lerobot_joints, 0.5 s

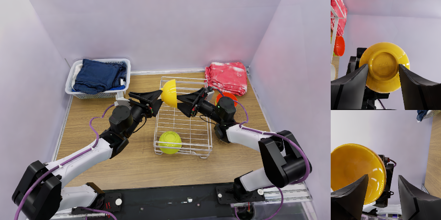R joints 19 84 35 54 -33 94, 335 -60 266, 61 79 7, 1 8 -100, 50. L joints -40 73 41 34 -8 -94, 326 23 312, 85 -52 3, 1 8 100, 52. Camera -134 25 896, 56 -3 -83, -6 -100 0
{"right_j1.pos": 18.9, "right_j2.pos": 83.8, "right_j3.pos": 35.1, "right_j4.pos": 53.7, "right_j5.pos": -33.0, "right_j6.pos": 94.4, "right_grip.pos": 58, "left_j1.pos": -39.8, "left_j2.pos": 73.2, "left_j3.pos": 41.2, "left_j4.pos": 33.8, "left_j5.pos": -8.2, "left_j6.pos": -94.5, "left_grip.pos": 61}

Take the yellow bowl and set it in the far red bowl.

{"right_j1.pos": 20.7, "right_j2.pos": 84.1, "right_j3.pos": 35.3, "right_j4.pos": 53.3, "right_j5.pos": -30.5, "right_j6.pos": 93.4, "right_grip.pos": 58, "left_j1.pos": -39.8, "left_j2.pos": 73.2, "left_j3.pos": 41.3, "left_j4.pos": 33.5, "left_j5.pos": -8.2, "left_j6.pos": -94.5, "left_grip.pos": 12}
